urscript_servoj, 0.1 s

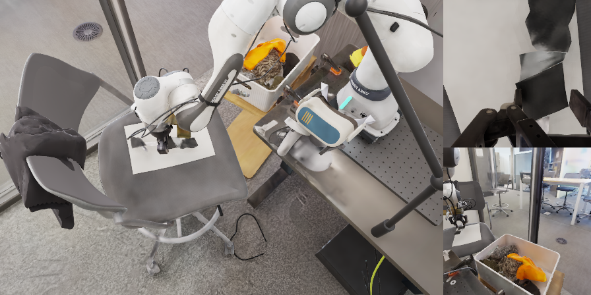R joints 48 57 17 -85 -26 137 24, 615 -337 184, -3 -3 -100, 61 79 -4, 56. Camera 817 200 1218, -30 -34 -89, -76 65 0
servoj([0.8292, 0.9888, 0.2951, -1.4920, -0.4519, 2.3989, 0.4146])
rq_move(93)

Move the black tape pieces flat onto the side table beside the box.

servoj([0.8154, 0.9699, 0.3050, -1.5089, -0.4521, 2.3944, 0.4055])
rq_move(210)
